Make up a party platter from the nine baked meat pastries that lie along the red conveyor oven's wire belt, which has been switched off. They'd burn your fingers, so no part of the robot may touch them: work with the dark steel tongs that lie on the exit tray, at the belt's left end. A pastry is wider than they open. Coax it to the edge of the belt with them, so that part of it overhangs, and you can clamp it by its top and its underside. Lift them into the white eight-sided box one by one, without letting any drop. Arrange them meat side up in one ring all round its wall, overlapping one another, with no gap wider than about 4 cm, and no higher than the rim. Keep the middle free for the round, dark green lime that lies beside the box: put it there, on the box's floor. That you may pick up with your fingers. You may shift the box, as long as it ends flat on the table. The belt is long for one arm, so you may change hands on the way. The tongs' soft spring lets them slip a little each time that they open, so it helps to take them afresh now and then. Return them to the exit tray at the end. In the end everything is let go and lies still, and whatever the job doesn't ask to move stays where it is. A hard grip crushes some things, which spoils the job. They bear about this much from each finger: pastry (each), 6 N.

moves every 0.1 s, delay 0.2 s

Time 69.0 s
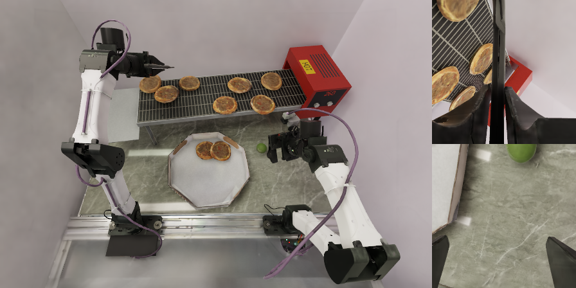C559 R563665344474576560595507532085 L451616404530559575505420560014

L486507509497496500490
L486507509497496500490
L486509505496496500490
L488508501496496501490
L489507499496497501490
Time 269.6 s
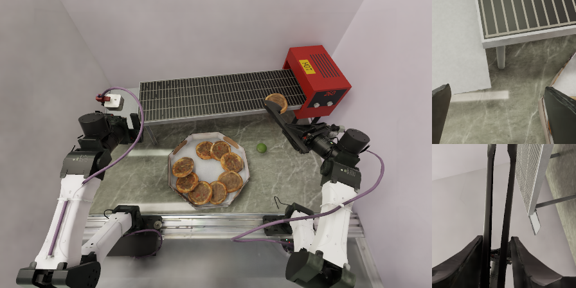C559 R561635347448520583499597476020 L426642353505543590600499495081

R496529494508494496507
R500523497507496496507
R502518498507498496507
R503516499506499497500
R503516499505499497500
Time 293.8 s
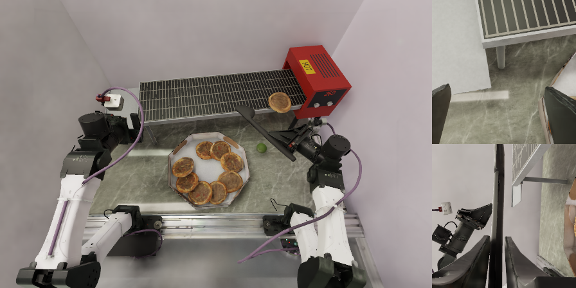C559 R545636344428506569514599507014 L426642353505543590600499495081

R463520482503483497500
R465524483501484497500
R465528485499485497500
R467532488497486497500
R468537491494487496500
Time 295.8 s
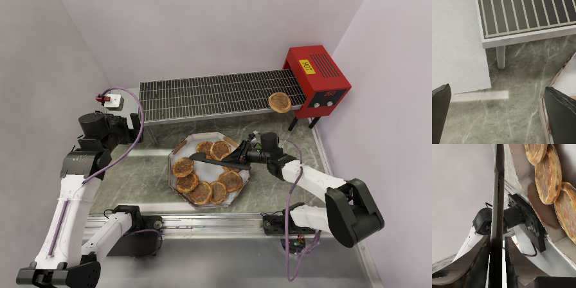C559 R509675337412540525534590474014 L426642353505543590600499495081

R493504504505498498500
R492505503504498498500
R493503503504498498500
R494501503505498499500
R496499502505498500500
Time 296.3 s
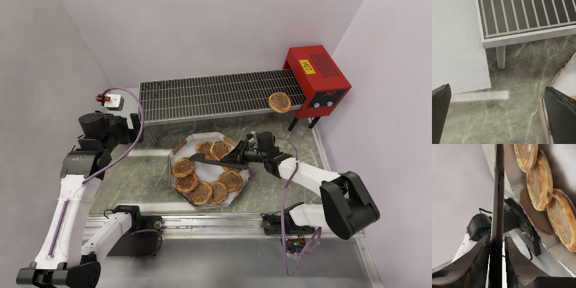C559 R508678339414544525537589473014 L426642353505543590600499495081

R497498500505497500500
R497498500505497501500
R497498500505497501500
R496498500504497501500
R497498499504497501500
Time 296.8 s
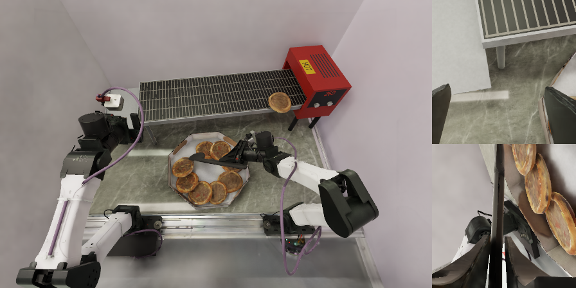C559 R507678339414544526538589474014 L426642353505543590600499495081

R497497499503498501500
R498497499502498501500
R499497499
R499498499
hold
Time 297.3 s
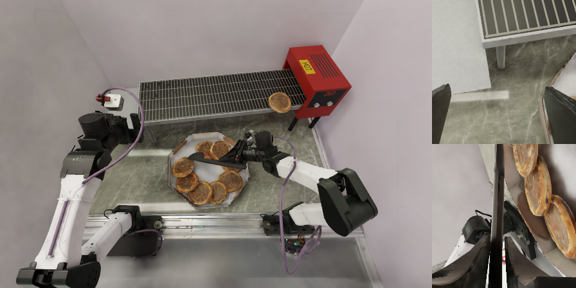C559 R507678339413543526538590478014 L426642353505543590600499495081

hold
hold
hold
hold
hold
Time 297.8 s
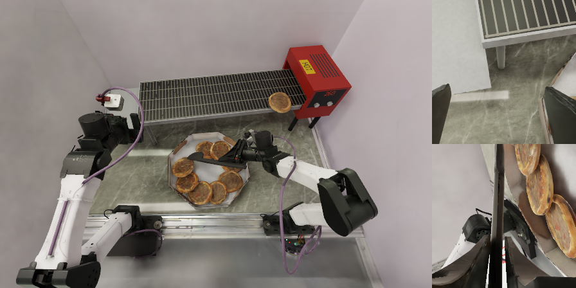C559 R506678339413542525538590478014 L426642353505543590600499495081

R494492500504500500500
R487484499509499500500
R478471500516499500495
R473460503523500500494
R472451507528502500493
R472448510530504500490
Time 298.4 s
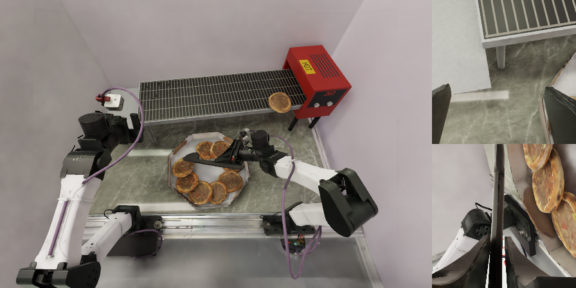C559 R500672337411540523538592488014 L426642353505543590600499495081

R475450512530507499490
R477452513529509499490
R481453516529512498490
R484453518529514498490
R488455523529517497490
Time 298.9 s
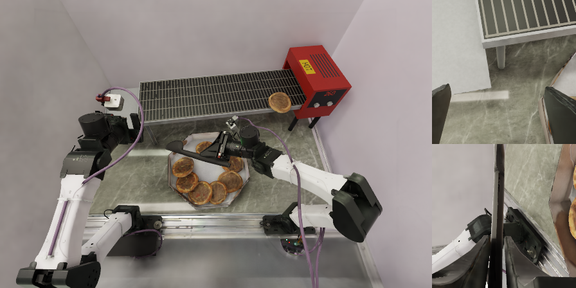C559 R486654336410528532536591521014 L426642353505543590600499495081

R492458526528519496490
R496463532526521494490
R499469537525522493490
R502478542523523490490
R504487544521524488490
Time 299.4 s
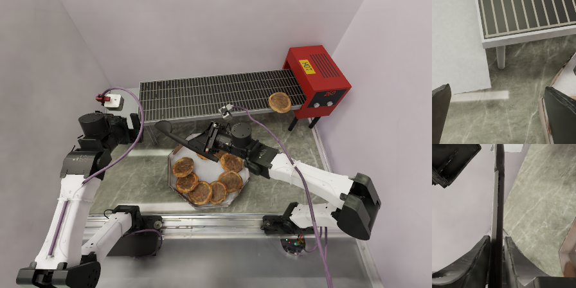C559 R479636341415515550541580545014 L426642353505543590600499495081

R507491547520524486490
R510491548519524485490
R513492550518524484490
R516494551517524483490
R519499552516524482490
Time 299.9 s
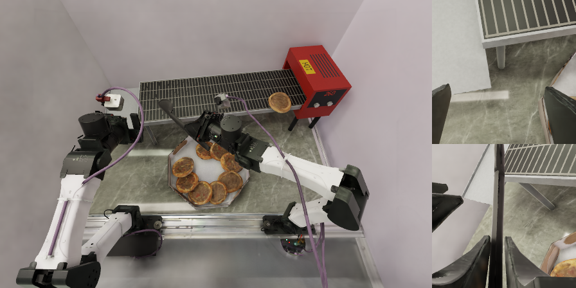C559 R477632355429513570561561551014 L426642353505543590600499495081

R522502553515524480490
R525504555514523479490
R529503558513523479490
R528500545510519485490
R528501543509518485490
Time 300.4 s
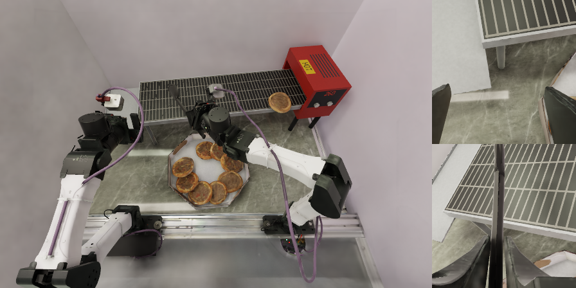C559 R479634373448513585582534545014 L426642353505543590600499495081

R528501543509518484490
R525499539508516487490
R529502543507516485490
R531504542507516485490
R529500540507515486490
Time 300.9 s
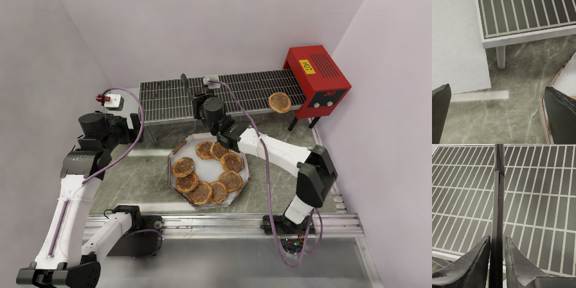C559 R483636384460514590591517538014 L426642353505543590600499495081

R527508533505514488490
R523512524504512491490
R520512519504510494490
R519510517504509496490
R518507514503509498490
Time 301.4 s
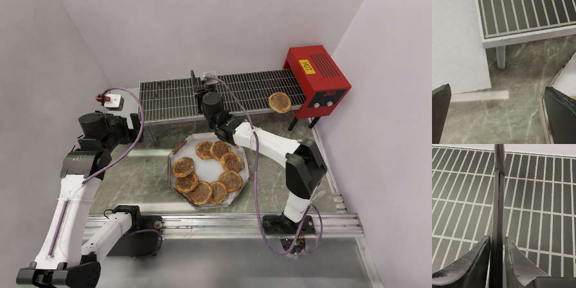C559 R487641394469515594595502531014 L426642353505543590600499495081

R518509511502508498490
R517512508501508499490
R516515506501507499490
R517518506501507499490
R517521506500507498490
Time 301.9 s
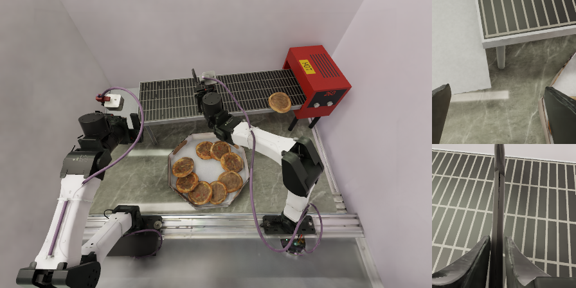C559 R487641396470512595595501530014 L426642353505543590600499495081

R516520506500507498490
R516516506500507499490
R517513506500507499490
R517511506500507499490
R517510506500507499490
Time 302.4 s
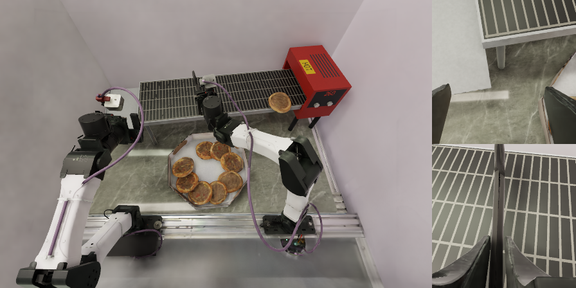C559 R487644396470512595595500530014 L426642353505543590600499495081

R517511505499507498490
R517512505499507498490
R515511505499507498490
R511506503499505499490
R505501502
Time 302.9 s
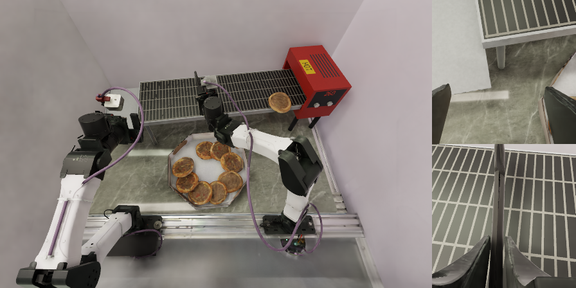C559 R490646397474512596597499526014 L426642353505543590600499495081

hold
hold
hold
hold
R499507499
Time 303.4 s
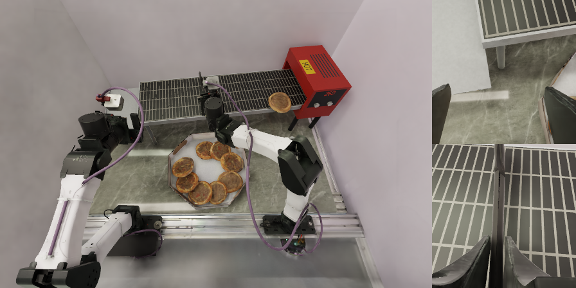C559 R492647398477513597597499523014 L426642353505543590600499495081

R499514499
R499516499
R498516500
R497511500
R498507500
R498506500
R498507500
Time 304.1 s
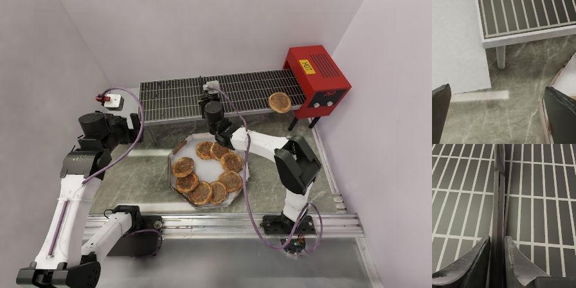C559 R492652397477513596597498523014 L426642353505543590600499495081

R498507500501499501540
R498505500500499500540
R498504499500499500540
R498505499499499499530
R498506499499499499526
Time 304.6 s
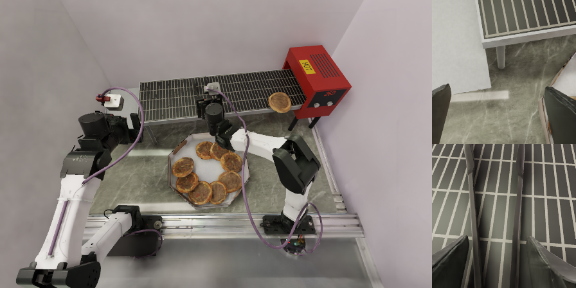C559 R492653398477511597597500523055 L426642353505543590600499495081

R498507499499499499515
R498507499
R498507499
R498505499
R499492499
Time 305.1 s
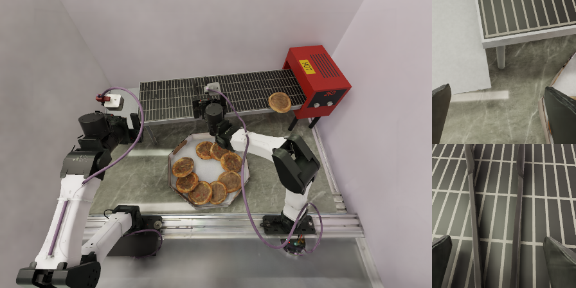C559 R492653398477511597597500523080 L426642353505543590600499495081

R499480499
R499467499
R498453499
R498450502498499500500
R499454503495499500500
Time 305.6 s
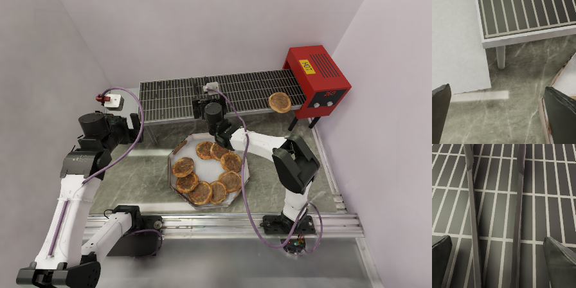C559 R491652398477514596597498523080 L426642353505543590600499495081

R500469504491499499500
R502484504489499499500
R503500504488500498500
R502511503488500498500
R500512502490500498500
